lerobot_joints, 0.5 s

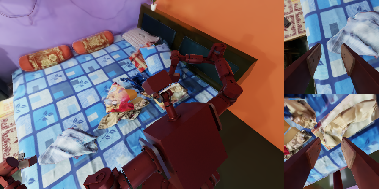R joints 46 49 0 -88 86 89 85, 435 -381 234, 7 -3 -100, -61 -80 -1, 35. L joints -6 38 -75 -66 -59 83 28, 485 742 219, 51 -8 -86, -29 -95 -8, 34. Camera -87 306 1127, 50 -38 -78, -59 -81 1
{"right_j1.pos": 46.3, "right_j2.pos": 48.8, "right_j3.pos": 0.0, "right_j4.pos": -88.4, "right_j5.pos": 86.4, "right_j6.pos": 89.3, "right_j7.pos": 84.6, "right_grip.pos": 47, "left_j1.pos": -5.5, "left_j2.pos": 38.0, "left_j3.pos": -74.8, "left_j4.pos": -65.7, "left_j5.pos": -58.9, "left_j6.pos": 83.3, "left_j7.pos": 27.7, "left_grip.pos": 45}

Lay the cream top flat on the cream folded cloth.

{"right_j1.pos": 47.1, "right_j2.pos": 48.6, "right_j3.pos": 0.3, "right_j4.pos": -88.4, "right_j5.pos": 87.1, "right_j6.pos": 90.2, "right_j7.pos": 84.5, "right_grip.pos": 47, "left_j1.pos": -5.5, "left_j2.pos": 38.0, "left_j3.pos": -74.8, "left_j4.pos": -65.7, "left_j5.pos": -58.9, "left_j6.pos": 83.3, "left_j7.pos": 27.7, "left_grip.pos": 46}
